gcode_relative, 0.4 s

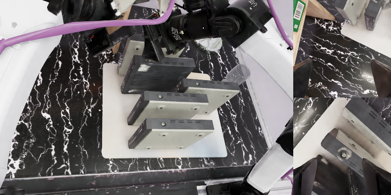R 373 -16 247, 48 37 -80, 61 -79 0, 66. L 372 125 307, 45 -64 -62, -89 -38 -26, 86. Camera 5 202 697, 42 -33 -85, -14 -94 29

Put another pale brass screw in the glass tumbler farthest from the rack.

T1 G91 G1 X-0.2 Y-0.2 Z-0.8 A-0.1 B0.0 C0.0 S65.8
T2 G91 G1 X0.0 Y0.0 Z0.0 A0.0 B0.0 C0.0 S87.2
